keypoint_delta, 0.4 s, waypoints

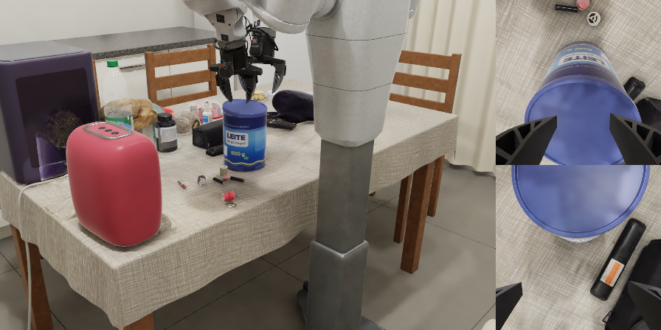R 37 368 1497, -9 96 -25, -93 1 36, 89. L -26 360 1350, 10 97 24, -93 0 36, 56. Camera 577, 0 39 92, 100 0 0

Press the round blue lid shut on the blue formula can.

R519468552501502501494500507 L516515536503500499494501501
